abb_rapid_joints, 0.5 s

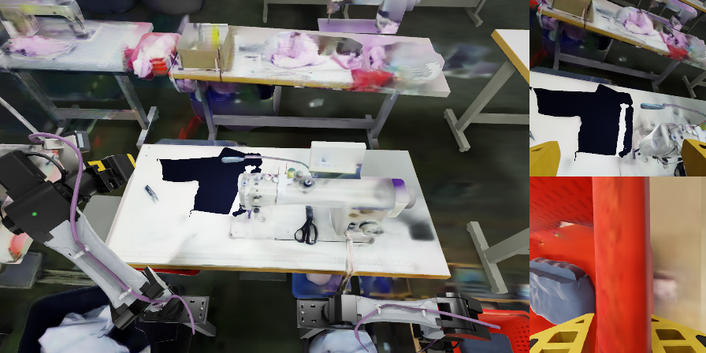R joints -94 157 62 43 19 89, -85 -688 115, -37 -56 -74, 3 79 -61, 23. L joints 50 77 123 -92 57 16, 234 310 802, 88 -25 -39, -9 -91 40, 75. Camera -135 -45 1306, 56 2 -83, 4 -100 0
T_ROB_R: MoveAbsJ [-93.9,157.4,62.3,43.4,19.0,88.6], vmax, fine, tool0;
T_ROB_R: g_MoveTo 23.1;
T_ROB_L: MoveAbsJ [49.9,76.5,122.9,-92.3,57.5,15.6], vmax, fine, tool0;
T_ROB_L: g_MoveTo 74.8;

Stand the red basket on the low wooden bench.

T_ROB_R: MoveAbsJ [-93.9,159.4,64.0,41.8,18.3,87.9], vmax, fine, tool0;
T_ROB_R: g_MoveTo 0.0;
T_ROB_L: g_MoveTo 75.4;
